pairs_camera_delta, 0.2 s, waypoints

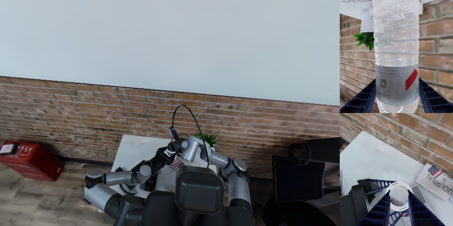R 17 202 1096, -35 4 94, 87 -36 34, 29. L 16 259 1163, 60 -33 72, -76 -51 40, 65. Camera 1265, 3 -65 -76

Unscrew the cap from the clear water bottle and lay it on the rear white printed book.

R: position x=+1 y=+1 z=+0 rotation rx=+0.1 ry=-1.6 rz=-1.9 grip=-29 | L: position x=+1 y=+1 z=+0 rotation rx=-0.3 ry=+1.8 rz=+1.7 grip=-40
